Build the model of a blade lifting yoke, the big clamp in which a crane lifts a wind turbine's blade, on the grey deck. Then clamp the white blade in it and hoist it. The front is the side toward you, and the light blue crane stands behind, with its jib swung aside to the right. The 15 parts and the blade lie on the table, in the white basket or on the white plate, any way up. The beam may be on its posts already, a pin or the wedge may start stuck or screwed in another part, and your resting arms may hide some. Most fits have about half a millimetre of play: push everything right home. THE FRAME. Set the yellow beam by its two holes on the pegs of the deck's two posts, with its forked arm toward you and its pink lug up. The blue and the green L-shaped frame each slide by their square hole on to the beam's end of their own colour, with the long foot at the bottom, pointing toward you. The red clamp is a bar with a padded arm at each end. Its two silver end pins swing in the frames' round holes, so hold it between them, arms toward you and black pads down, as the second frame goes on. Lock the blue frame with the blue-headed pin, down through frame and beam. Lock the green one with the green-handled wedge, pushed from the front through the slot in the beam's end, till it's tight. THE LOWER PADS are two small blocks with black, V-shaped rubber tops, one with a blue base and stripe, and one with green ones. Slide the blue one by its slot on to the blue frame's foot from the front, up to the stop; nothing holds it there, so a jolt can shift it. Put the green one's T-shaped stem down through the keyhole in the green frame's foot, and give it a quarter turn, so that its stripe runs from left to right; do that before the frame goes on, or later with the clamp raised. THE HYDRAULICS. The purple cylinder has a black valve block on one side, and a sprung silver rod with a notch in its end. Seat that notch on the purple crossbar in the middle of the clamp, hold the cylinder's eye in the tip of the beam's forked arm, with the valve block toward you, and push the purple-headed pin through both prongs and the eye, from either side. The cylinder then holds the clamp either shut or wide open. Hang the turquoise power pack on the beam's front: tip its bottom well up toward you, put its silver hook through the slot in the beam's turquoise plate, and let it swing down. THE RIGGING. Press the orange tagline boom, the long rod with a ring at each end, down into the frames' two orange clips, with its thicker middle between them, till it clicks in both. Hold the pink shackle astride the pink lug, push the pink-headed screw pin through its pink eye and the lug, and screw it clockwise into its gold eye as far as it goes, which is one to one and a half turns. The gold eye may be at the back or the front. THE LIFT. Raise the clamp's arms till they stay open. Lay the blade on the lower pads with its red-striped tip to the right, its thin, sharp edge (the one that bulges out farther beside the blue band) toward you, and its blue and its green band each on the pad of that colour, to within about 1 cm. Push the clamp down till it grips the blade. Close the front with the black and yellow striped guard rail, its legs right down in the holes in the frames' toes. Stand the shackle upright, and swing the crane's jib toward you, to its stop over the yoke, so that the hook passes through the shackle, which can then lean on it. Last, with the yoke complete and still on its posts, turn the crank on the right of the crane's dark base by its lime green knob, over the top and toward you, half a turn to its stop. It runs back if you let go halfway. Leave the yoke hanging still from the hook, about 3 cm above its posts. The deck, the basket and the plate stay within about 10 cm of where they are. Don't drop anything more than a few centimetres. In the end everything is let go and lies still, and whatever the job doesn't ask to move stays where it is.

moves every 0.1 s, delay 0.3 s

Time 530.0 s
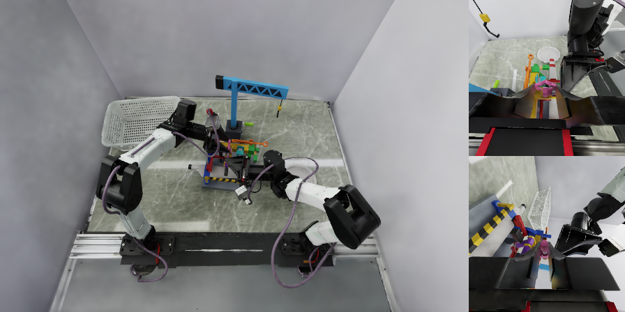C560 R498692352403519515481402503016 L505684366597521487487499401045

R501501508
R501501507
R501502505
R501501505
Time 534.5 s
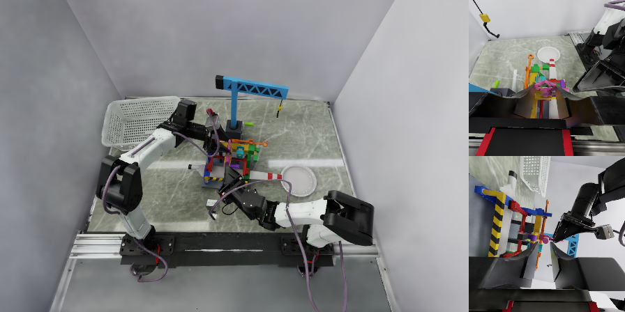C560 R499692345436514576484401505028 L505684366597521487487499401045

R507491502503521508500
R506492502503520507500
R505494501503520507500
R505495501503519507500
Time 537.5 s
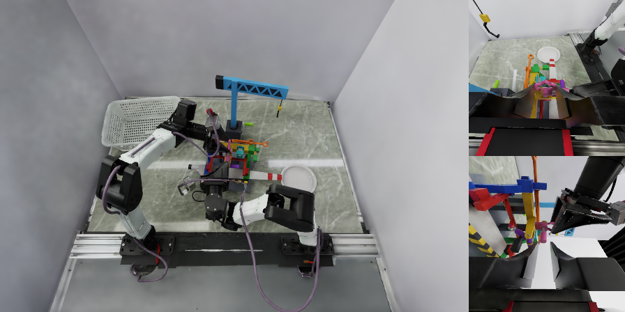C560 R498691350498500600497400500028 L505684366597521487487499401045

R501500509500507500500
R500498508500506501500
R500497508500505502500
R500497505500503501500
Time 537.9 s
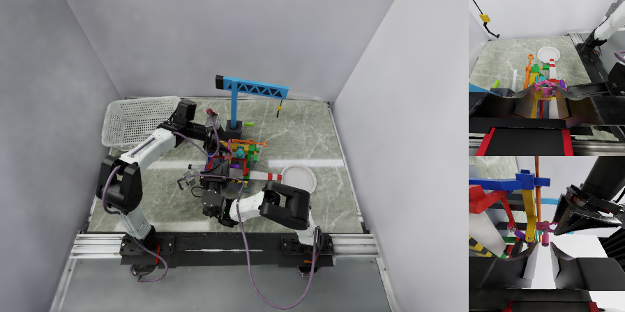C560 R499692353506500600495400500028 L505684366597521487487499401045

R499498503
R499499501500501499494
R498499501500500499494
R498499501500500500488
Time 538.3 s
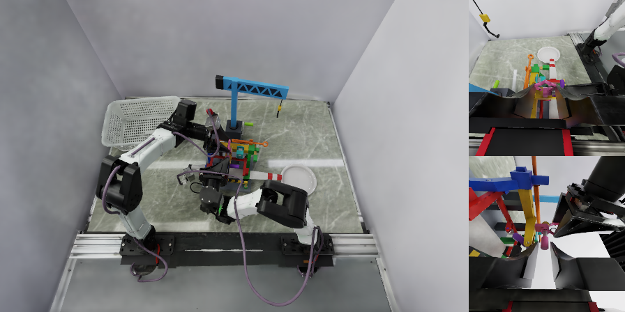C560 R499692355510500599497400500028 L505684366597521487487499401045

R498497501500500501488
R499497501500500501489
R499499501500500500490
R499499501500500500494
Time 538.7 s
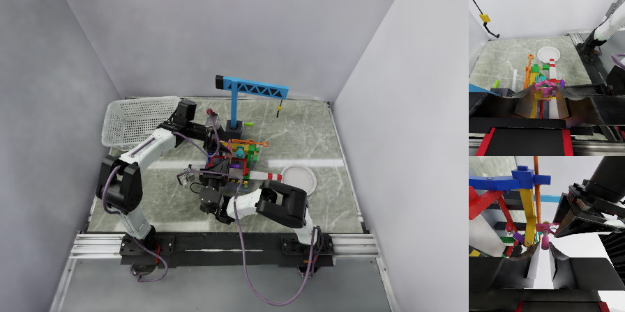C560 R499692355511500599496400500019 L505684366597521487487499401045

R499499501500500500494
R499499500500500500494
R499499500500499500504
hold
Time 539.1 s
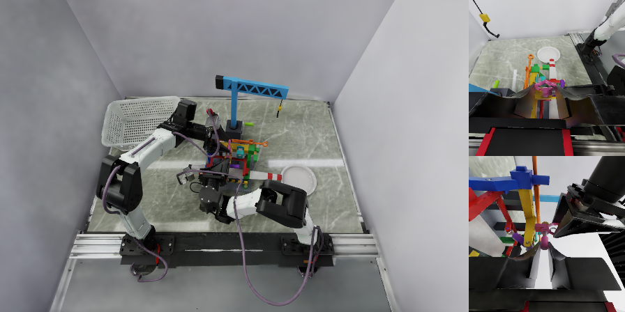C560 R499692355511500599496400500017 L505684366597521487487499401045

hold
R499499500500500505500
R499499500501500509500
R499498501502500517500
R499498501503499523500
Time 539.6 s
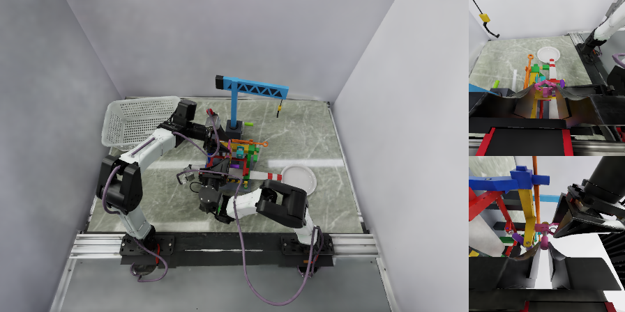C560 R499692356512500599496400500017 L505684366597521487487499401045

R499497501503498528500
R499497501504498530500
R500497502504498531500
R500497502504498531500
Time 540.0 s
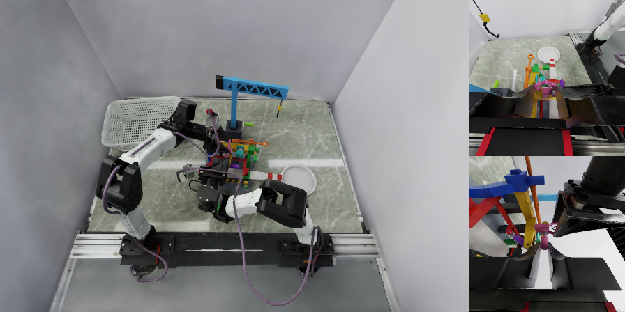C560 R499691356513500599510400499017 L505684366597521487487499401045

R500497502504498532500
R500497502504498532500
R500497502504497532500
R501497501504497532500
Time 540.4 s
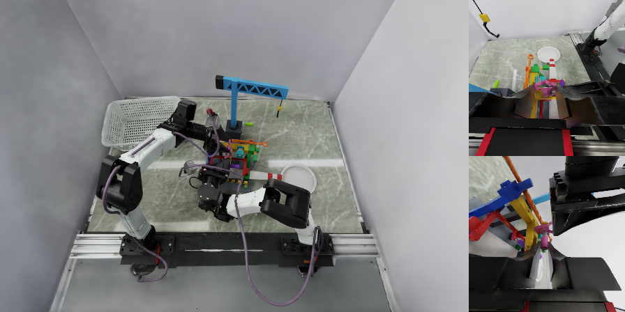C560 R499691356513500599536407495017 L505684366597521487487499401045

R501497501504497532500
R501497500504497532500
R501497500504497532500
R502497500504496532500
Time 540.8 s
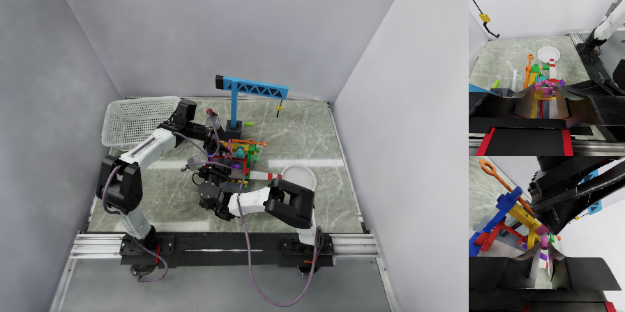C560 R499691356514500599561421491017 L505684366597521487487499401045

R502497500505496533500
R502497500505496533500
R502497500505497533500
R502497499505497533500
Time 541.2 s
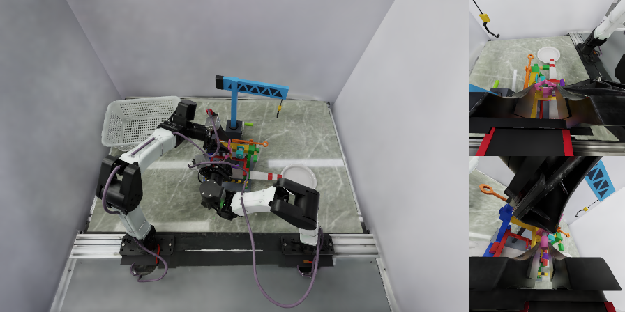C560 R500691357514500599581442488017 L505684366597521487487499401045

R502497499505497533500
R502497499505497534500
R502497499504497534500
R503498500504497534500
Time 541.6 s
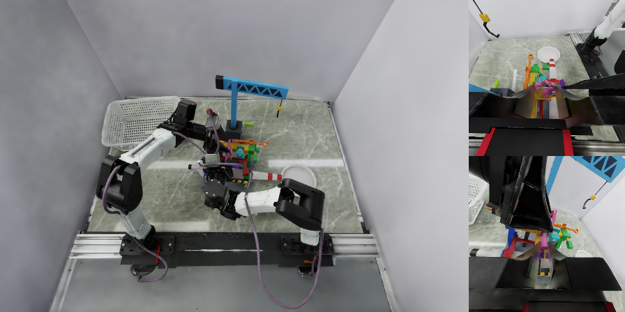C560 R500690357514500599594467487017 L505684366597521487487499401045

R503498499504497533500
R503498499504497533500
R503498499504498532500
R503498499504498532500
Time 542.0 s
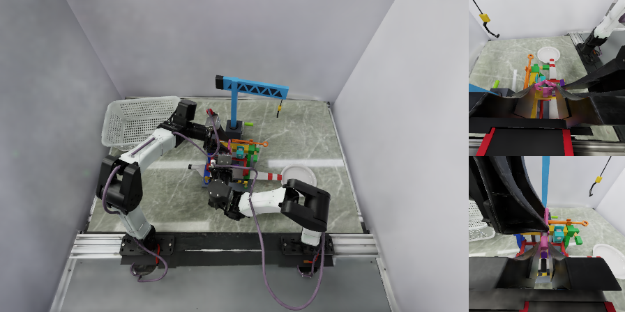C560 R500690357513500599599497487017 L505684366597521487487499401045

R503499499504498532500
R503499499505498533500
R503499499505498533500
R503499499505498533500
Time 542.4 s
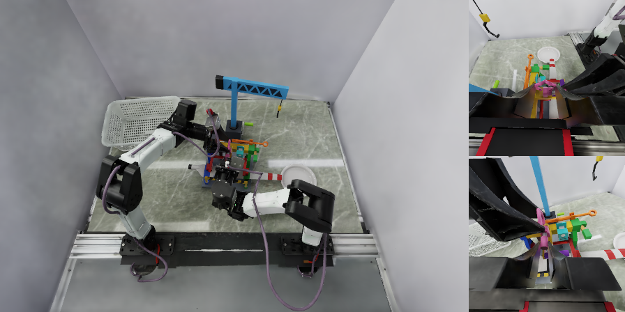C560 R501690357513500599596526487017 L505684366597521487487499401045

R503499499504497533500
R503499499504497532500
R503500499504497532500
R503500499504498532500
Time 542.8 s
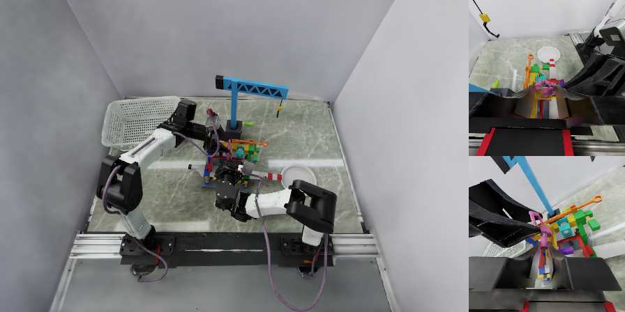C560 R501691357514500599584553489017 L505684366597521487487499401045

R503500499505498533500
R503500499505498533500
R503500499505498533500
R503500500504498533500
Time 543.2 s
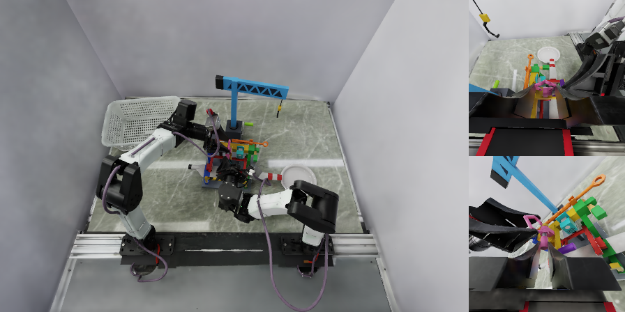C560 R501691357513500599565575491017 L505684366597521487487499401045

R503501500504499534500
R503501500505499534500
R503501499505499534500
R502501499505499534500
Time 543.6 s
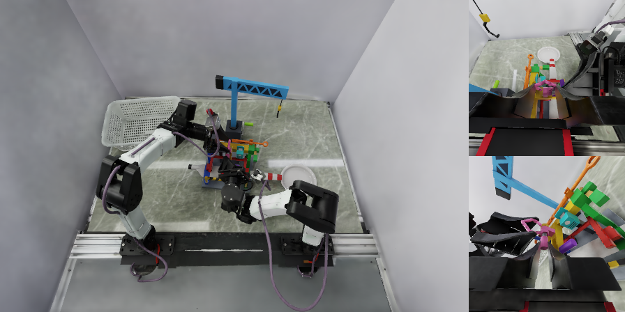C560 R501691357513500599542591495017 L505684366597521487487499401045

R502501499504499529500
R502501499503498525500
R502501499503498517500
R502501498502498511500
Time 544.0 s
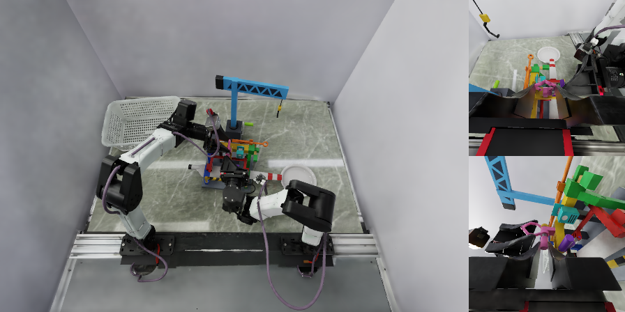C560 R501691357513500599515599498017 L505684366597521487487499401045

R502500498502498507500
R502500498501498505500
R502500498501498504500
R502500498501499504500
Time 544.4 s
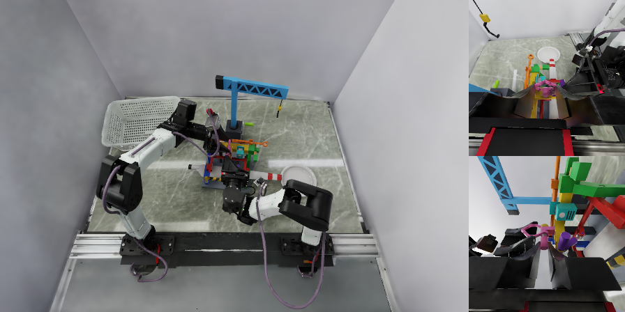C560 R501692357513500599500600500017 L505684366597521487487499401044

R502500498
R502500499
hold
hold
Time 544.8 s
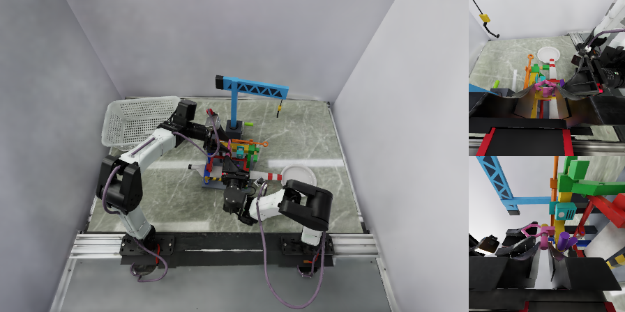C560 R502692357512499599498600501017 L505684366597521487487499401044

hold
hold
hold
R500500501
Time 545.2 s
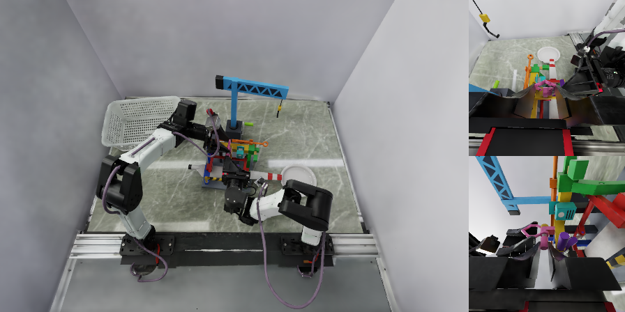C560 R502692357511499599497600501017 L505684366597521487487499401044

R500500501500500500514
R500499501500500500508
R500499496500500499506
R500502491499500497500
R499502487498500492500
R499501484498501488500
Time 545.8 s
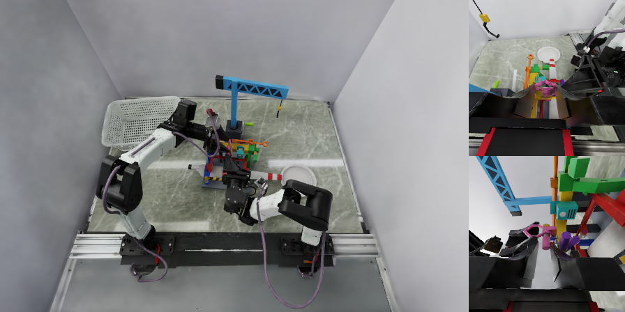C560 R502691357511499599493600502027 L505684366597521487487499401044

R499499485498501487500
R499499489497501482500
R499499492497501479500
R499500495497501477500
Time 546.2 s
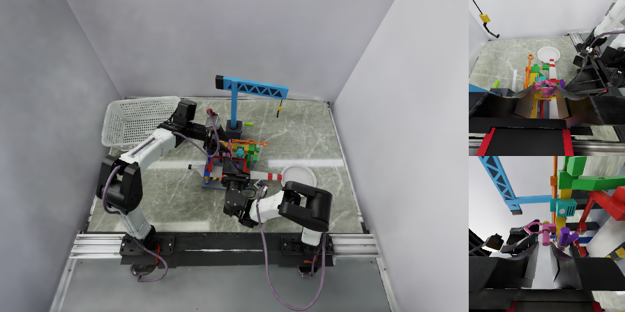C560 R501691354511499599494600502026 L505684366597521487487499401044

R498502496497501476500
R498502498496501474500
R497500498496500472500
R497499498495500466500
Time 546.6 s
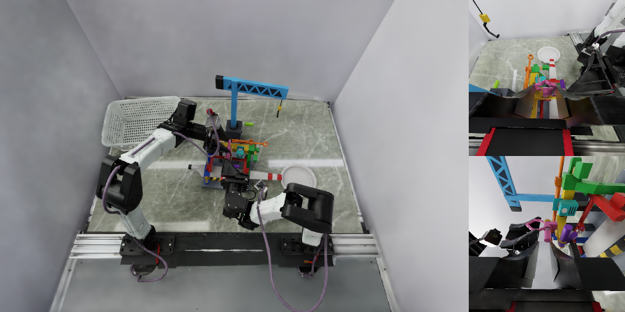C560 R501690352512498599505600501026 L505684366597521487487499401044

R496497498495500460500
R496498498494500450500
R496499498493500442500
R497500498491500432500
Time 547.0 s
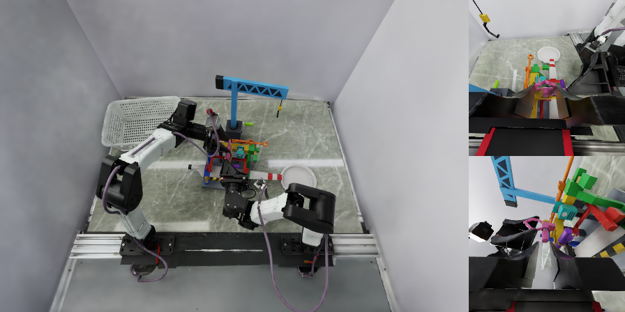C560 R501691352512499599524597498026 L505684366597521487487499401045

R498499498490501424500
R499499497489501416500
R501500496489501410500
R502503496488501405500
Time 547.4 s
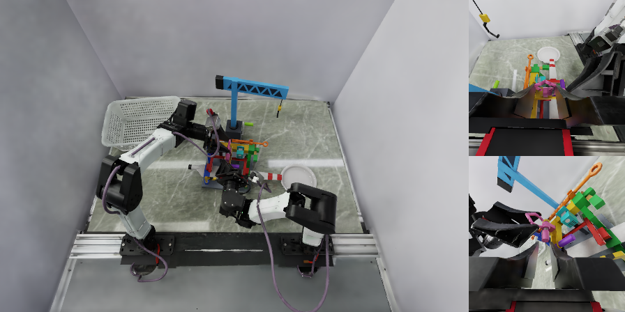C560 R500690353512498599564577494026 L505684366597521487487499401045

R502507497488501402500
R502507498487501402500
R501504498488501404500
R500500497489500411500
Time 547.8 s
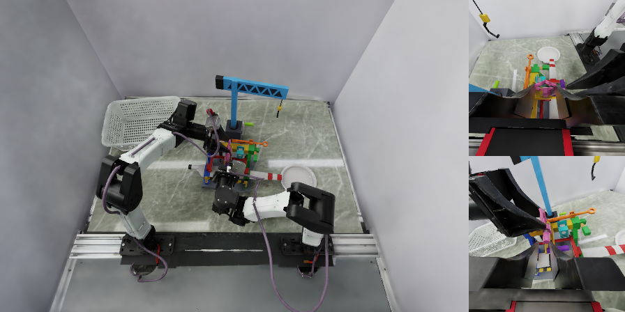C560 R500689353512498599598518489026 L505684366597521487487499401045

R500499497490500417500
R500497497491500429500
R498494498493500439500
R497493498494500452500
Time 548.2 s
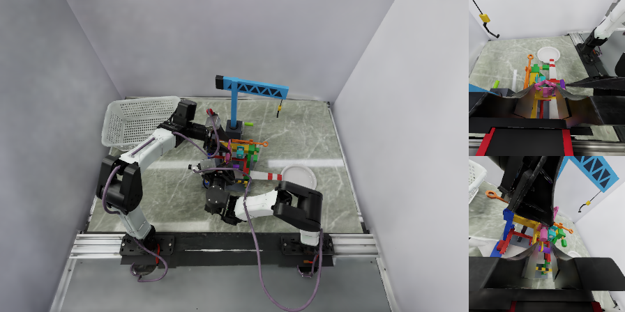C560 R500691353512499599581442490026 L505684366597521487487499401045

R496494498495500460500
R495495498496500468500
R494496498497500473500
R491498499497500477500
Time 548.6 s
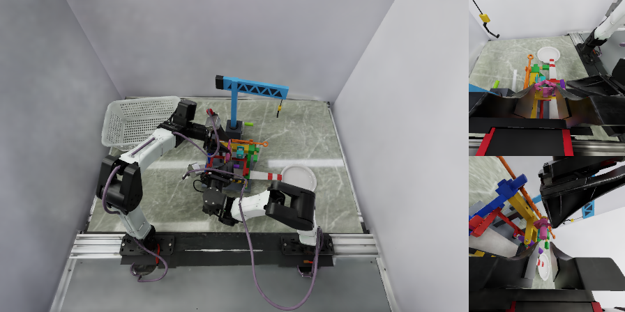C560 R502691352511500599541409495026 L505684366597521487487499401045

R489499500497500480500
R490498500498500485500
R492499500498500488500
R494500499498500490500
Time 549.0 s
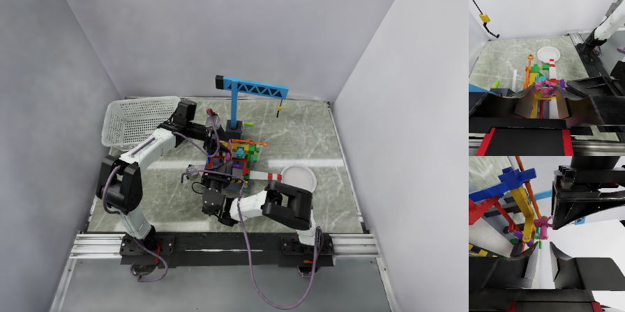C560 R501691353512500599521402497026 L505684366597521487487499401045

R494499499499500492500
R494499499499500492500
R494499499499500493500
R495499499499500495500
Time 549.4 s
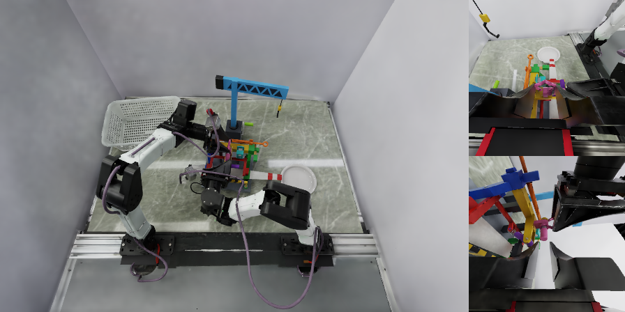C560 R501691353512500599516401498026 L505684366597521487487499401045

R497498499499500497500
R498500499499500497500
hold
hold
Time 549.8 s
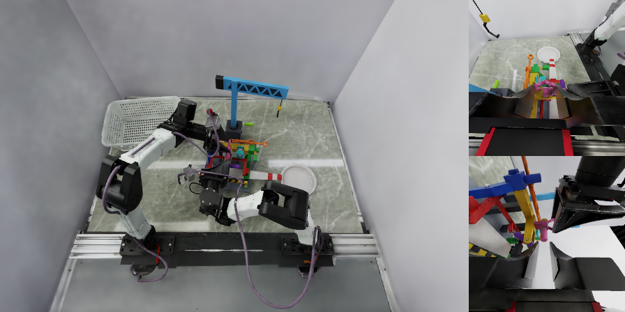C560 R499691353512500599511401498026 L505684366597521487487499401045

hold
hold
hold
hold
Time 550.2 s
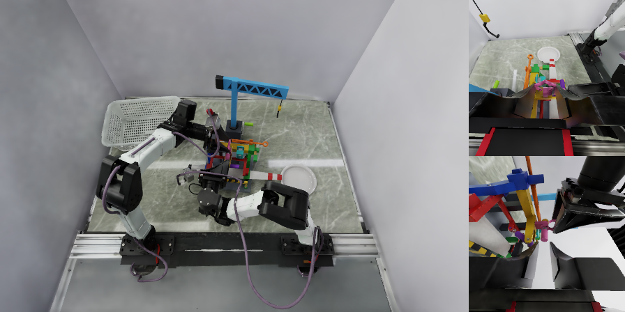C560 R499691353512500599507400499026 L505684366597521487487499401045

hold
hold
hold
hold
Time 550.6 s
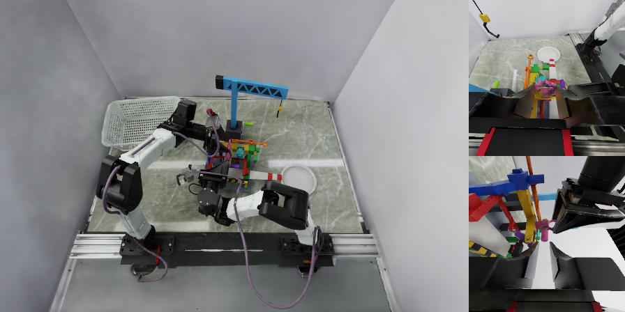C560 R499691353512500599507400499026 L505684366597521487487499401045

hold
hold
R500498500
hold
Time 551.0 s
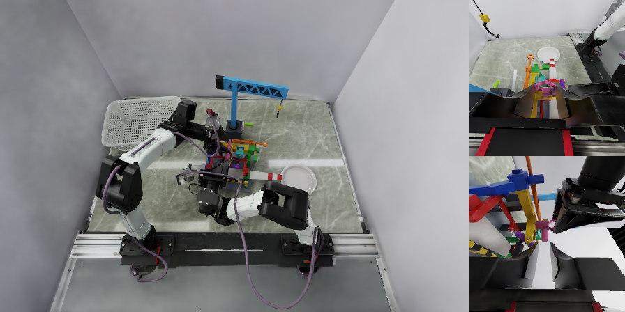C560 R499691353512500599508400499026 L505684366597521487487499401045

R501498500
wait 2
R500499503
R499499506500498500500
R500499509
R500499511
R500499513
R501499513
R501498514
R501498513500499501500
R500498511
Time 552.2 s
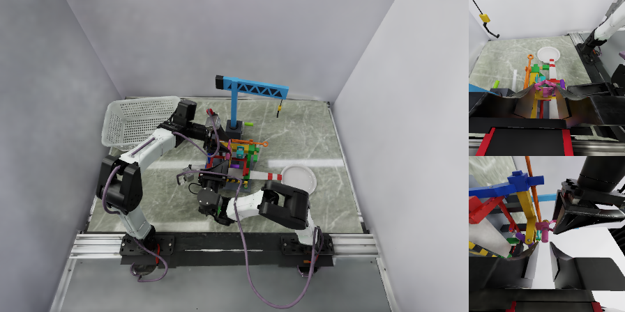C560 R499691353511500599509400499026 L505684366597521487487499401045

R500498509
R500498508500499500494
R500498507500499500494
R500498507500499500488
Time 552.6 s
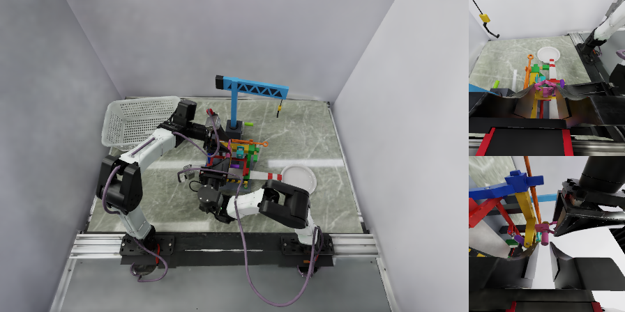C560 R499692355512500599510400499026 L505684366597521487487499401045

R500498506500499500489
R500498504500499500490
R499498503500499500491
R499498503500499500494
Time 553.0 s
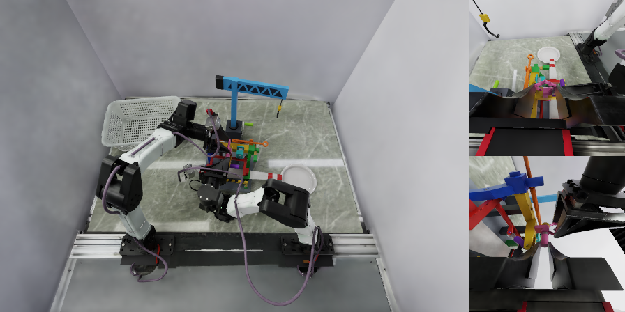C560 R499691356511500599510400499018 L505684366597521487487499401045

R499498503500499500494
R499499502500499500504
R499499502
R499499502
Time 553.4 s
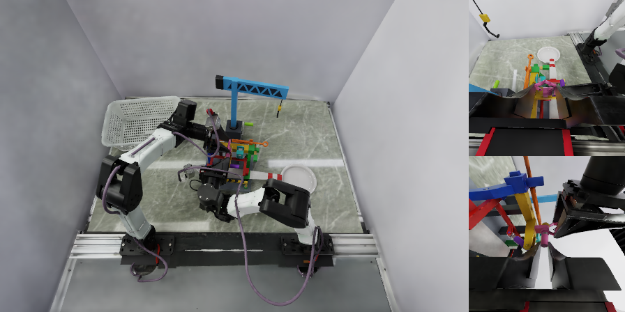C560 R499691356511501599509400500017 L505684366597521487487499401045

R499499502
R499499502
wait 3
R500499501501499504500
R501499501501499508500
R501499501502499516500
R501499501503499522500
R501499500503499526500
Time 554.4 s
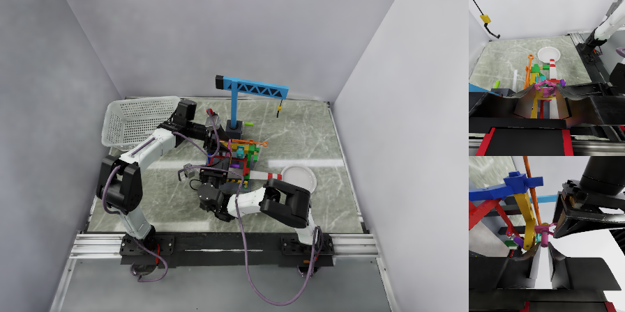C560 R499691357511501599510400500017 L505684366597521487487499401045

R501499500503500529500
R501499500503500530500
R501499500503499530500
R502499499504500530500
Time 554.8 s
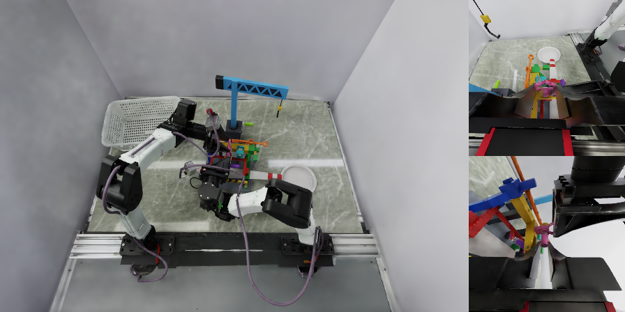C560 R499691357511501599528404497017 L505684366597521487487499401045

R502499499504499531500
R502499499504499531500
R502499499504499532500
R502499499504499532500
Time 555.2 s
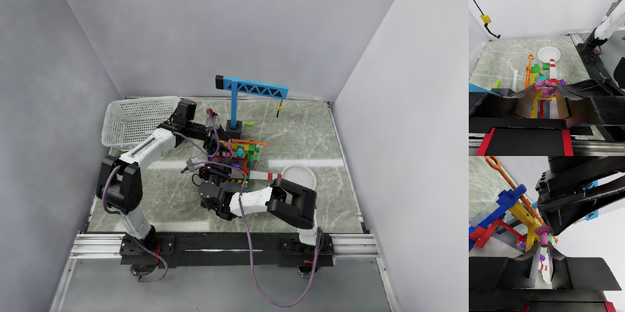C560 R499691357511501599552415495017 L505684366597521487487499401045

R502500499504499532500
R502500499504499532500
R502500499504499532500
R502500499503499531500
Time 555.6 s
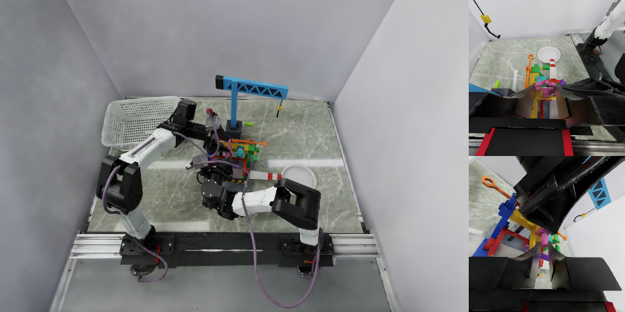C560 R500690357511500599574433492017 L505684366597521487487499401045

R502500499503499531500
R502500499503500531500
R502500499504500532500
R502500499504500532500
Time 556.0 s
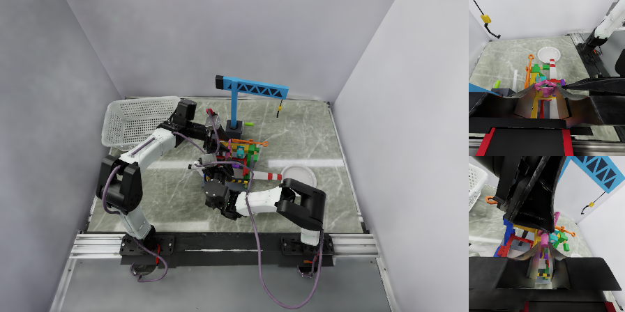C560 R500690357510500599589456491017 L505684366597521487487499401045

R502500499504500533500
R502501499504500534500
R502501499504500534500
R502501499504500533500
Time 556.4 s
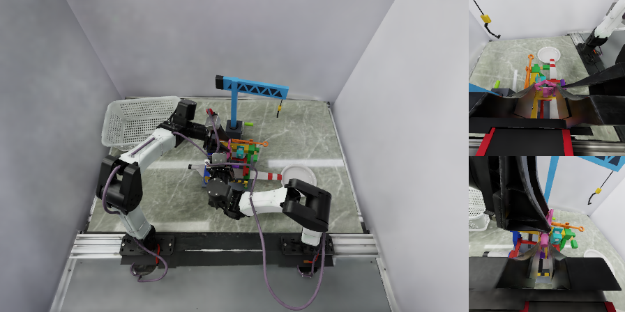C560 R500690357510501599598481490017 L505684366597521487487499401045

R502501499504500533500
R502501499504500533500
R502501499504500534500
R502501499504500534500
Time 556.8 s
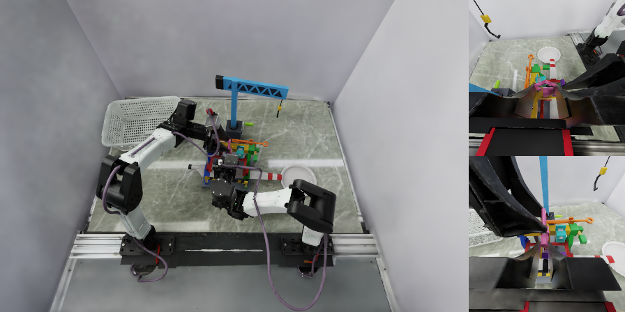C560 R501690357510501599599509490017 L505684366597521487487499401045

R502501499504500534500
R502501499505500534500
R502501499505501534500
R502501499505501534500
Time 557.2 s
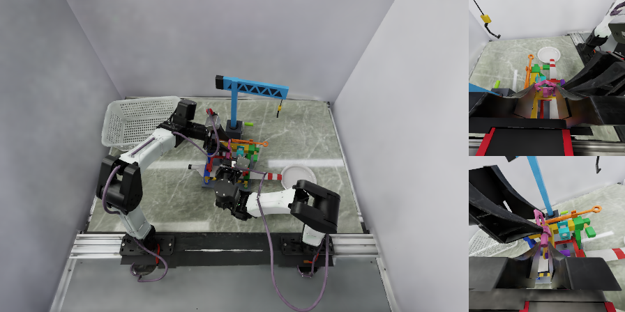C560 R501690357510501600593536490017 L505684366597521487487499401045

R502501499504501534500
R502501499504501535500
R502501499504500535500
R502502499504500534500
